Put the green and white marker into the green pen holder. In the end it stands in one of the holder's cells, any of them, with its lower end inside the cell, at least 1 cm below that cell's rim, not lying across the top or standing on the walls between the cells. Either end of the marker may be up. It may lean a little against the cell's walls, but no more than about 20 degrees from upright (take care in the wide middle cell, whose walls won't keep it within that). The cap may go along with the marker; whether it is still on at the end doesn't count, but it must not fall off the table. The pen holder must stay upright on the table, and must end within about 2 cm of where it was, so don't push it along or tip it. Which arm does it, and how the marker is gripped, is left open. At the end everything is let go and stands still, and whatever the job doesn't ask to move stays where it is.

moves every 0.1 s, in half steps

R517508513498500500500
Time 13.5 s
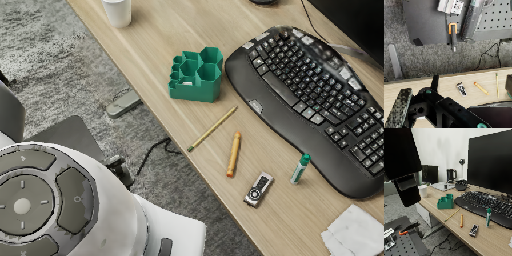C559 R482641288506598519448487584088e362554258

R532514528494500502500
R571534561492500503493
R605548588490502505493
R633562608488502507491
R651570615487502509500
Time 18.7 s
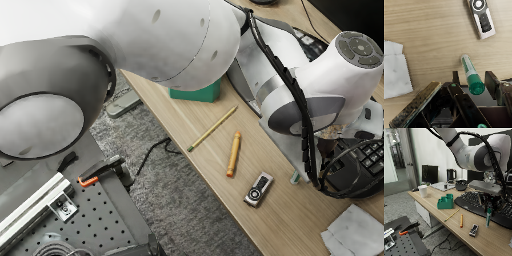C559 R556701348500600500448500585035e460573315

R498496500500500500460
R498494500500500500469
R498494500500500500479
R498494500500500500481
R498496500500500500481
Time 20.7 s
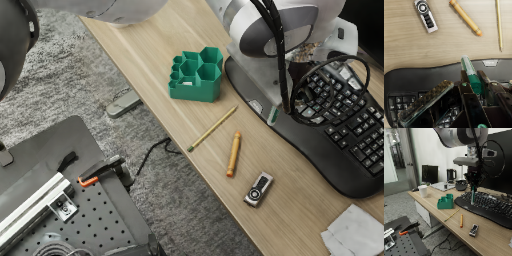C559 R540675373500600504445496584018e445560316

R392476612490506501490
R396482612490506501490
R400486614490506499490
R404490614492506499490
R417492602492506499490
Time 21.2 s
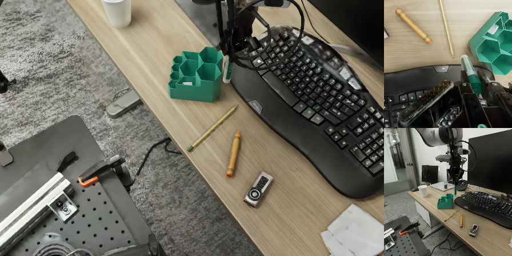C559 R517672398499600504445496583018e437558321

R433494591492506499490
R459496565492508497490
R479500546492508497490
R502504522490508497490
R515506509490506497490
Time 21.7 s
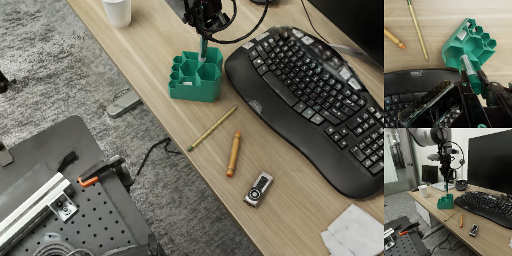C559 R506670410499600504445496584018e433558324

R522508502490506497490
R522508500492506497490
R522510500492506497490
R522510500492506497490
R520508504494506498490
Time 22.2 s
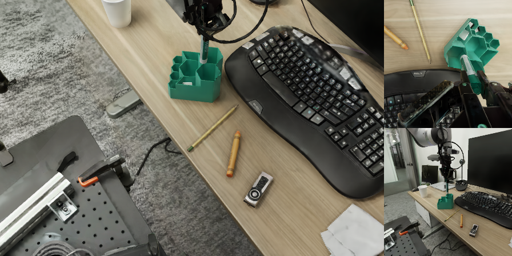C559 R506671409499600502446498584018e434559324

R518504505
R512498505
R508496501
R502496500
R498496500
